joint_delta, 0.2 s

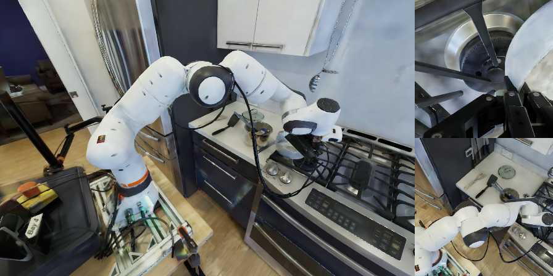R joints -26 49 -4 -79 34 143 -34, 729 -357 98, 41 8 -91, 28 94 21, 7. Camera -38 -511 634, 51 63 -58, 77 -64 -2

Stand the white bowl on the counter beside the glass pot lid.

R502485495497495488508493
